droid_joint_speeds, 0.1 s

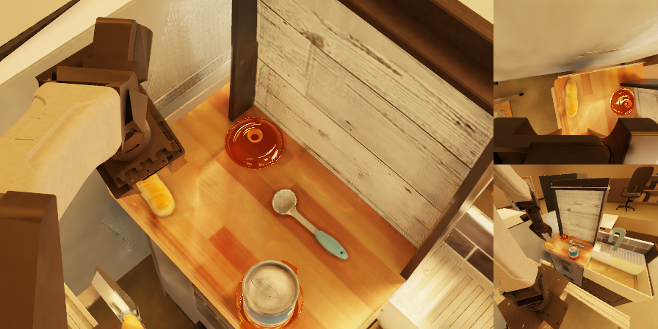R joints 41 99 64 -34 -5 -39, 269 221 107, 20 29 -94, 97 -18 15, 44. Camera 107 -119 806, 33 35 -88, 73 -69 0

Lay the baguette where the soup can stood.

[-0.01, 0.02, 0.03, -0.04, -0.01, 0.01, 0.41]
